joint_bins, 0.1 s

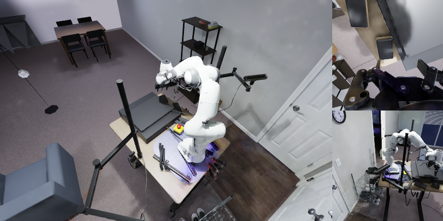R joints 135 24 27 -112 -15 143 16, 211 631 204, 3 20 -98, -90 42 6, 87. Camera -542 -226 1141, 47 49 -73, 73 -68 0

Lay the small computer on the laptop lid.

133 141 119 143 144 119 110 254
